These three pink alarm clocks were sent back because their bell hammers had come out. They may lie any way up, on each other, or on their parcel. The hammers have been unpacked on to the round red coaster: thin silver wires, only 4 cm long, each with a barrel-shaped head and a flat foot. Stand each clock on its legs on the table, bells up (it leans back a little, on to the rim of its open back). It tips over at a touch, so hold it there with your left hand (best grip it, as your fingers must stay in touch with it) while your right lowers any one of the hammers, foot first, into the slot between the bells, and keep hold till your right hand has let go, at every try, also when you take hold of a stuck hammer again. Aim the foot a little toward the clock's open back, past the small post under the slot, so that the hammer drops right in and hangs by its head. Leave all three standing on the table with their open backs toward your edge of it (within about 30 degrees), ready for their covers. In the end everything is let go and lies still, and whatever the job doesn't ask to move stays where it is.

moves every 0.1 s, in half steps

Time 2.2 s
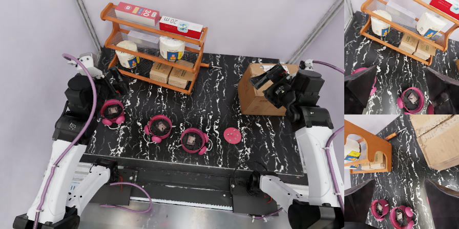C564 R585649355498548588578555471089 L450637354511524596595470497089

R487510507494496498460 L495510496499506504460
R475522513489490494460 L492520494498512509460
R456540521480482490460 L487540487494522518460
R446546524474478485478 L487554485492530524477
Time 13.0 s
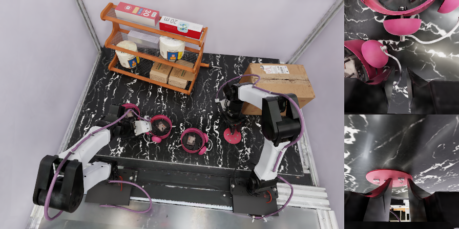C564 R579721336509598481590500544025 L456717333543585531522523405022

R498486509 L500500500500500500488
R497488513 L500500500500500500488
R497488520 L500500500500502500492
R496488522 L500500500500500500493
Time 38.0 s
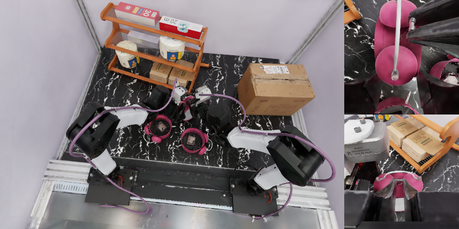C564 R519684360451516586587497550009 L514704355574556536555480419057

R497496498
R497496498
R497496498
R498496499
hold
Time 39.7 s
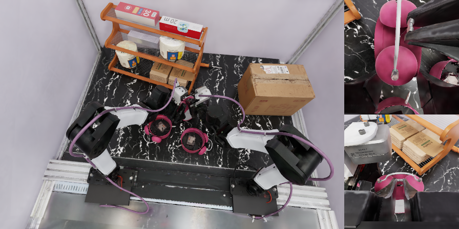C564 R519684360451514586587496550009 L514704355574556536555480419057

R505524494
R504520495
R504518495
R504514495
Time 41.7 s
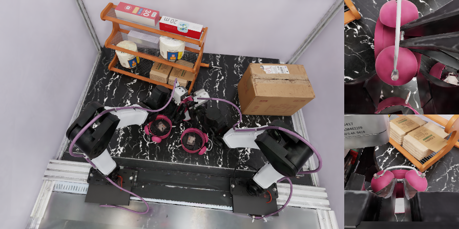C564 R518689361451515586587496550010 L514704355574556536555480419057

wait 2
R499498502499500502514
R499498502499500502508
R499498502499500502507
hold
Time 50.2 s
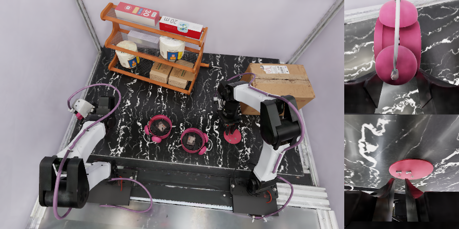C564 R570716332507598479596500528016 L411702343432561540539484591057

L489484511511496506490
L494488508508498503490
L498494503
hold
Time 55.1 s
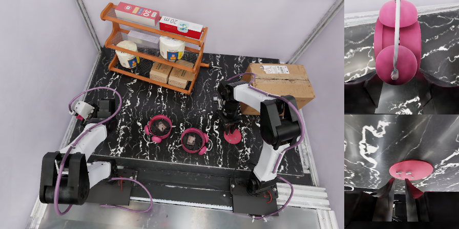C564 R570716333506598480596499528016 L409704345428555543538479590057

R494508501500498500500 L501498498497502500529
R493514500 L501498498497500500528
R494518501 L500494503
R494514501 L514484495
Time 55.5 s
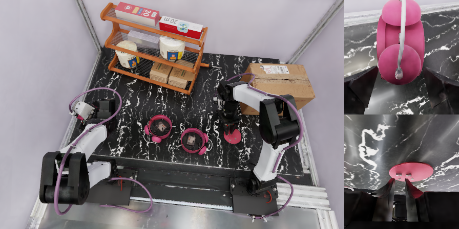C564 R570717333506598480596499528016 L409705345428555542537480591085

R496510499 L525474487
R497508498 L547458475497504500500
R498506496 L560440471500506500500
R498506496 L547442475
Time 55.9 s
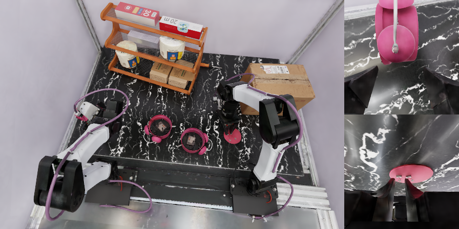C564 R570718334506598480596499527016 L417701342431556545542480589085

R498506493 L536458472492512507500
R498506493 L526474470480522513500
R500506493 L528480474475534516500
R502504491 L526480482474540518500
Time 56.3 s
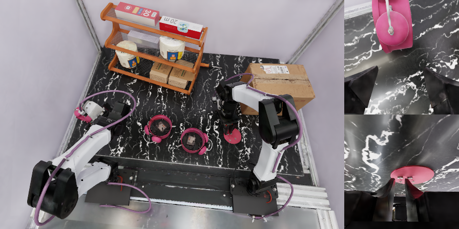C564 R569718334506598481596499528016 L422699339433556549552487585085

R503504492 L524482486471544518500
R502502494 L525488487467548520500
L528494486464550518500
L531498486461552515500
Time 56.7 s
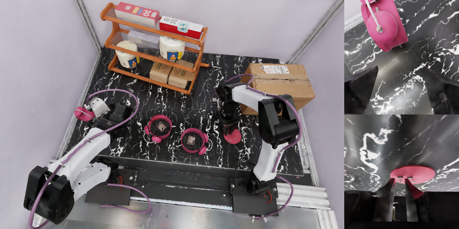C564 R569719333507598480596499528016 L425697338438556555568502573085

L531500486459552514500
L531500486457554513500
L534498488459554511500
L536494490460554509500
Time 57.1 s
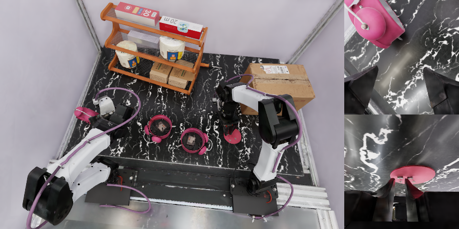C564 R569719333507598480596499528016 L427699336445562556581521555085

L539492492463554509500
L539488495464556508500
L539488495465556509500
L539488495465556509500
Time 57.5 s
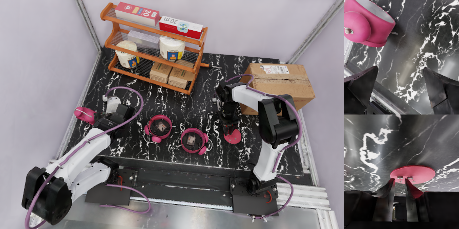C564 R569719333507598480596499528016 L431700335454568557589533532085

L540488493465558509500
L540488493467558507500
L540490493467558507500
L540490493470560507500
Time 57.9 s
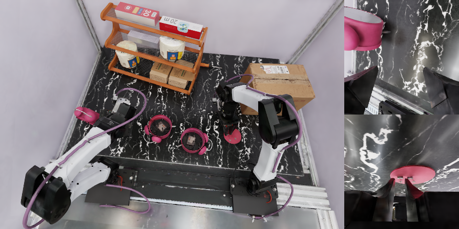C564 R569719333507598480596499528016 L434700334463574556591541505085

L542490495470560507500
L540488493472562506500
L542486495474562505500
L542486495475562503500
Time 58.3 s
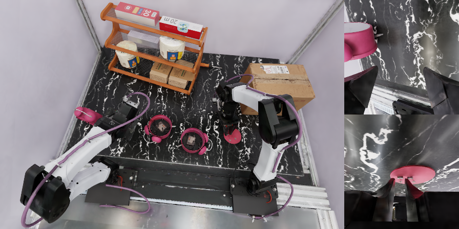C564 R569719333507598480596499528016 L437701332472580554586546477085

L542486495476562504500
L544484496478564503500
L545484494480564503500
L543484493482564501500
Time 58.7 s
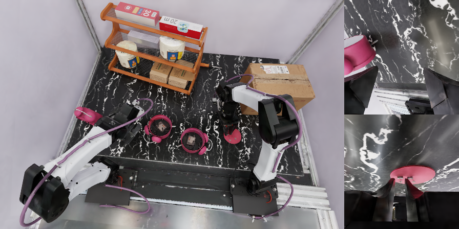C564 R569719333507598480596499528016 L441702331482584551574546451085

L545484494483566499500
L543484493483566499500
L546484493486568499500
L547484491486568499500
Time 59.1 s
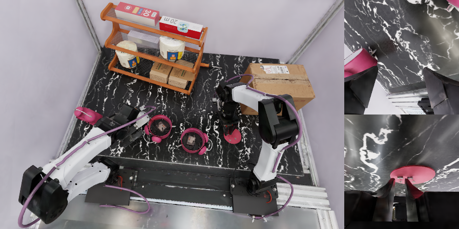C564 R569719333507598480596499528016 L444702330492588548556543430085

L547482491488568499500
L546484490488568499500
L544484489490568497500
L545486487490568497500
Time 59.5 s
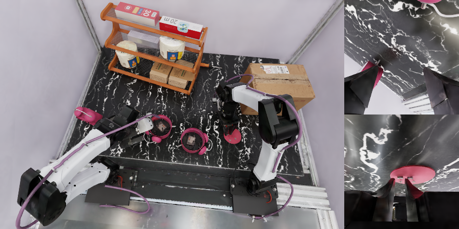C564 R569719333507598480596499528016 L447702330502590545534541415085

L545488487491570495500
L547490485491570495500
L546490483491570495500
L545492481489570494500
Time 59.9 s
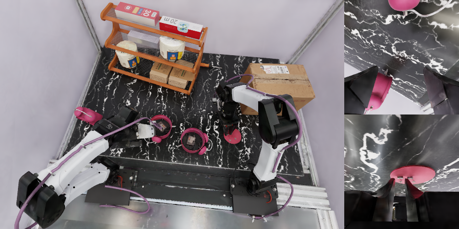C564 R569719333507598480596499528016 L451701329511590541511540409085

L543494480489570494500
L541494479488570493500
L541492479488568493500
L543492477488568493500
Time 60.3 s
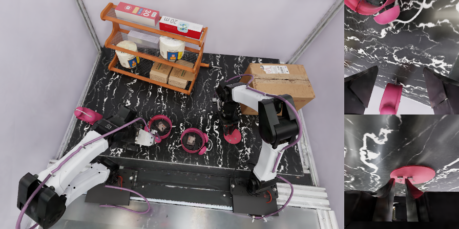C564 R569719333507598480596499528016 L454702327521592532480536409085

L544490479486568492500
L546488480485568491500
L546484480484568488500
L549480479484568488500
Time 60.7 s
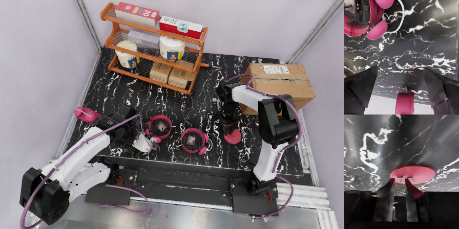C564 R569719333507598480596499528016 L457704326526595519454529416085

L549482479483564487500
L547484478483560487500
L540486481484546485500
L536488480487536485500
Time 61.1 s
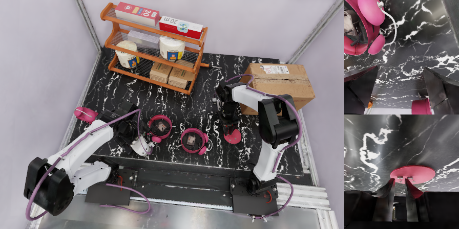C564 R569719333507598480596499528016 L460705325529596507437524427085

L535488481489528484500
L536490482489524484500
L533492483488520486500
L529488485491514485500
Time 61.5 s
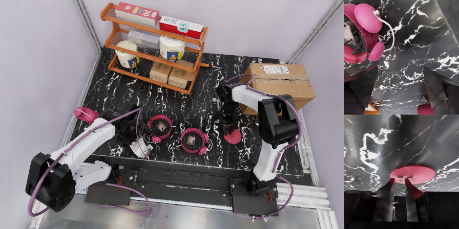C564 R569719333507598480596499528016 L461706324529596501430523433085

L528484486491510485500
L527482488494508485500
L527482488494506485500
L524482488494506485500
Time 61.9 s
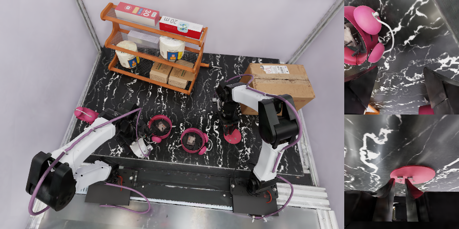C564 R569719333507598480596499528016 L462706324530595501429523434085

L524482488493506487500
L523482490494504488500
L519484492496504489500
L511492489495502494500
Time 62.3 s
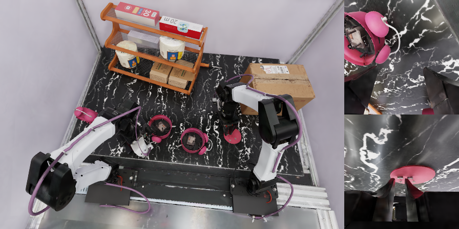C564 R569719333507598480596499528016 L464704324535594499429526435085

L506498489
L502498494
hold
hold
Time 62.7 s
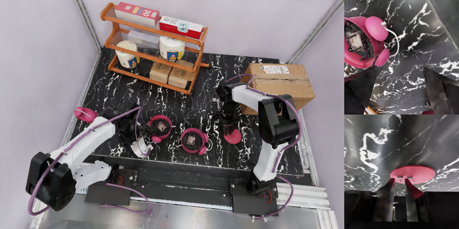C564 R569719333507598480596499528016 L465704322536593497429525435085

hold
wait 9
R498498499 L498500503500500500460
R497498500 L499500502500500500460
L499500502500500500460
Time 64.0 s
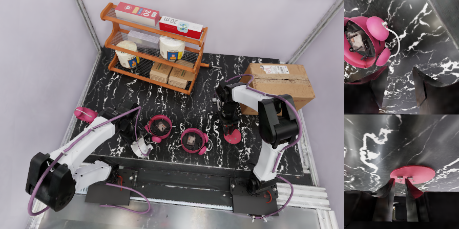C564 R569719333507598480596499528016 L465704322536593497429526435045

L497502500500500500481
L497502500500500500486
L497502500500500500495
L507508498500498503500
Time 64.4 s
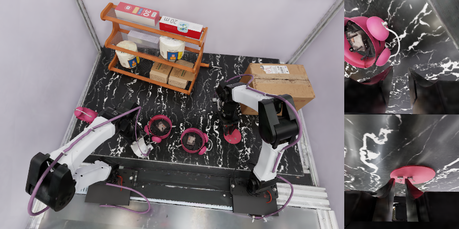C564 R569719333507598480596499528016 L465704322536593497429526435029

L516514495499498504500
L523524493500496507500
L526532495500496507500
L520544497499492504500
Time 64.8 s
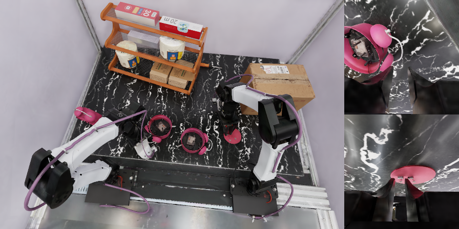C564 R569719333507598480596499528016 L469705321534594497427525436029

L514552498499492504500
L504544498499492504500
L507540500
L507536500
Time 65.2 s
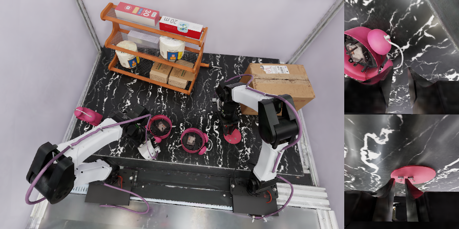C564 R569719333507598480596499528016 L471710322533594498428524435029

L507540498
L502534497
L502532497
L502530497
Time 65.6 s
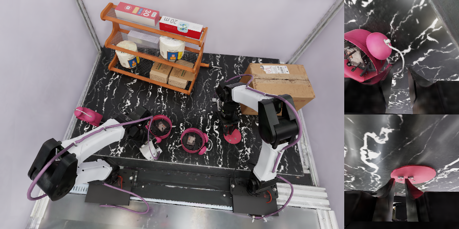C564 R569719332507598479596499528016 L472712322533594498428524434029

L502534494
L502536494
L500532493
L499526494
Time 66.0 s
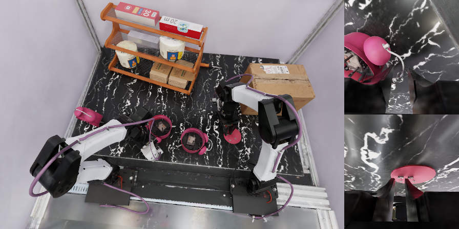C564 R569719333507598480596499528016 L473715322533594498428524434029

L498520493
L498518493
L496518492
L495520491
